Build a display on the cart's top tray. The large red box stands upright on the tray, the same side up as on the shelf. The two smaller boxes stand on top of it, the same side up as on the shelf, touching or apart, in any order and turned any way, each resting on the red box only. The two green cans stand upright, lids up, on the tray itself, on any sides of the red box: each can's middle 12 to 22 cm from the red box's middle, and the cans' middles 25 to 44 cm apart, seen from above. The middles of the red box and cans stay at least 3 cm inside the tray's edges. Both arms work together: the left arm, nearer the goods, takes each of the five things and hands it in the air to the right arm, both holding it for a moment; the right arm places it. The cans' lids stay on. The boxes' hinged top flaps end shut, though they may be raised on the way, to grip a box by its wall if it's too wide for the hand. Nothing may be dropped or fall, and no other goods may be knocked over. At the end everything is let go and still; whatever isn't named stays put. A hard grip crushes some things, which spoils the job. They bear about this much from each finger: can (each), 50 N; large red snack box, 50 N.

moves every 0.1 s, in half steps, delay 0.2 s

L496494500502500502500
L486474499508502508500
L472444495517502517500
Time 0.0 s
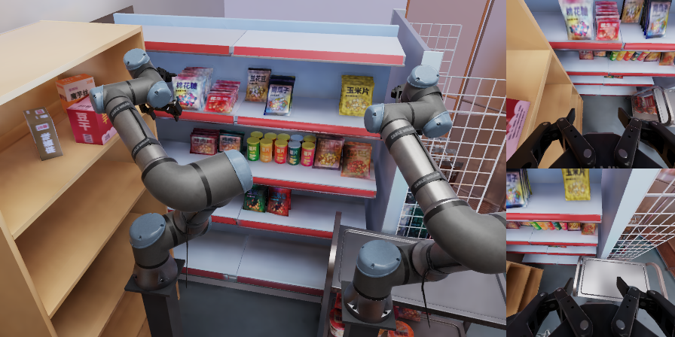C532 R624654538507587549599501484088 L421653575510587547598499481088

L453406490527504529500
L439366483538506542500
L430328469545506558500
L430296454550508576500
L439270435549506594500
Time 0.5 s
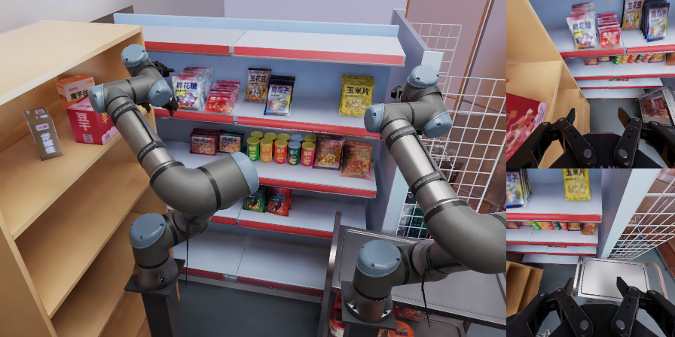C532 R624654538507587549599501484088 L415642574500582558597514480088

L458252418544504610500
L474306431533502588500
L500302424525500601500
L528302418516496611500
L562292417507492630500
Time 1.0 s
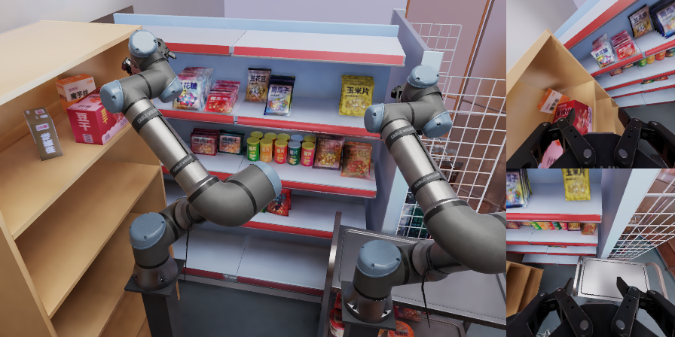C532 R624654538507587549599501484088 L407609564468559575579560486088

L598292425493484645500
L633306443480478651500
L661330470468472652500
L680362501455466646500
L686394531449462637500
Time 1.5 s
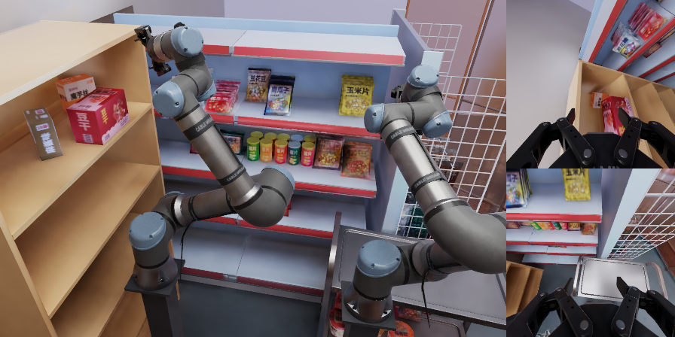C532 R624654538507587549599501484088 L418579552434523572522597489088

L681426557444460625500
L666454576443460609500
L642474585447464593500
L614490582454468572500
L583498566465476552500
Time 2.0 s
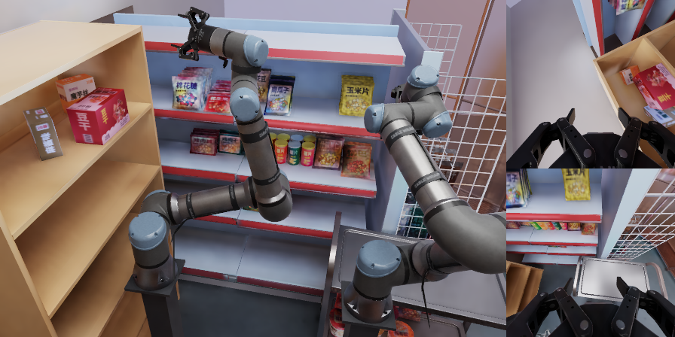C532 R624654538507587549599501484088 L444565558417490555464585462088

L552500545478484533500
L531502528487490519500
L517500515493496510500
L510500509496498506500
L506500506
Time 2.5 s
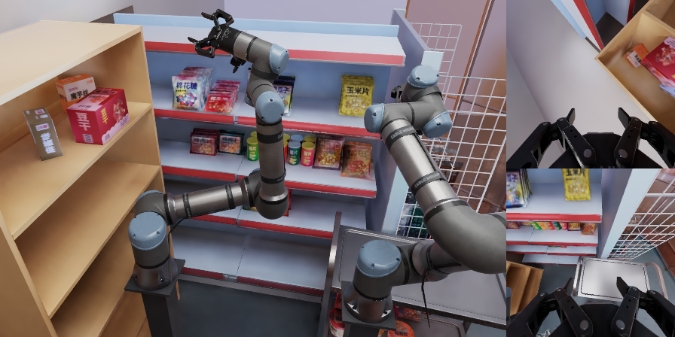C532 R624654538507587549599501484088 L454565566415479549452569446088

L504500504
hold
hold
hold
hold
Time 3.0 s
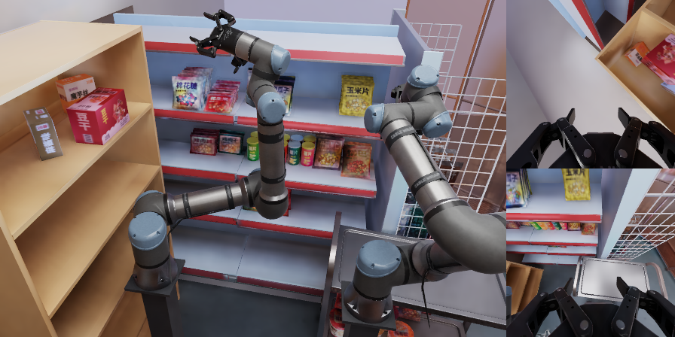C532 R624654538507587549599501484088 L455565566416478549451568446088

hold
L494504498498498498500
L480514499494496498500
L456530502486490497500
L428550502478486497500
L400574503468480496500
L376596500458476494500
L356616497450472493500
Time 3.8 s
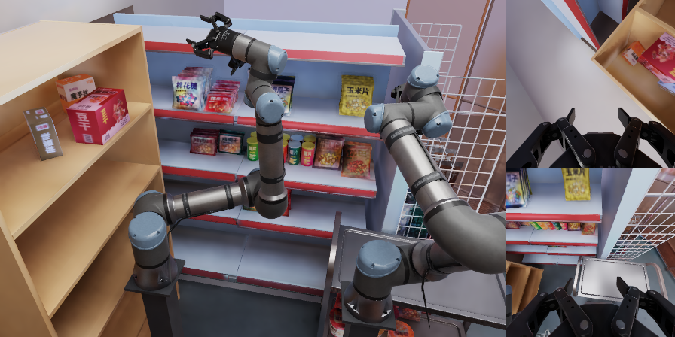C532 R624654538507587549599501484088 L449569567413482546454565439088

L339634492443472491500
L329648485439472489500
L323660477435474485500
L322668471433476483500
L326672465433480481500
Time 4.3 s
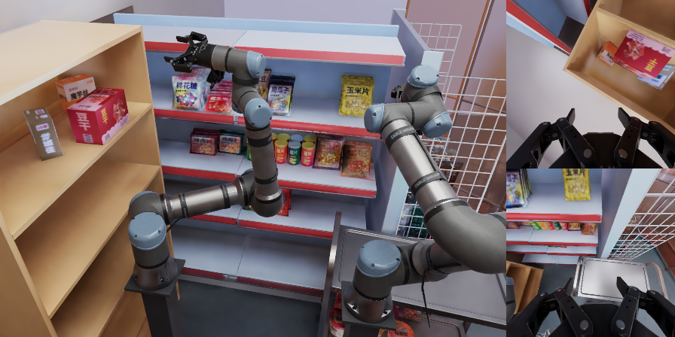C532 R624654538507587549599501484088 L426588566407497536467546418088

L336672460435482481500
L348666456439486481500
L362658455445490481500
L378644456451494480500
L398626459459496482500
